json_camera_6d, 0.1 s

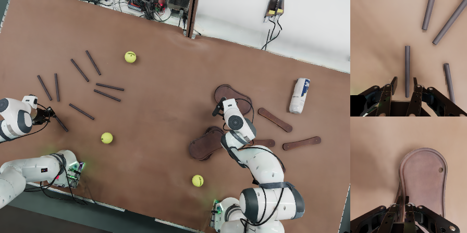R 332 -49 1392, 14 -22 96, 46 -85 -26, 9. L -739 12 1360, 10 18 98, 76 -65 4, 36. Camera 1436, 1 -6 -100
{"right": {"position": [0.332, -0.049, 1.392], "rotation": [-0.874, -0.485, 0.019, 0.463, -0.846, -0.265], "gripper": 0.009}, "left": {"position": [-0.739, 0.012, 1.360], "rotation": [-0.639, -0.743, 0.201, 0.763, -0.645, 0.040], "gripper": 0.036}}

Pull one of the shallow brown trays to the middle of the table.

{"right": {"position": [0.271, -0.062, 1.339], "rotation": [-0.893, -0.450, 0.022, 0.430, -0.866, -0.253], "gripper": 0.000}, "left": {"position": [-0.737, 0.012, 1.395], "rotation": [-0.636, -0.741, 0.216, 0.764, -0.644, 0.038], "gripper": 0.036}}
